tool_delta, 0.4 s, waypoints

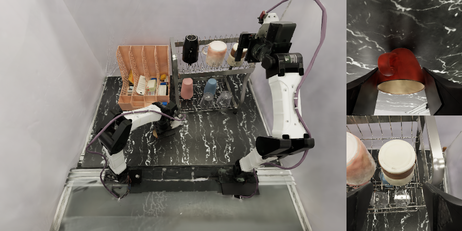R 304 416 561, -2 36 93, 100 0 2, 80. L -106 813 362, 0 100 3, 35 3 -94, 63. Camera 849, -2 86 51, 100 3 0

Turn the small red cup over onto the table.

R500500500500500500501 L497503504498498500466
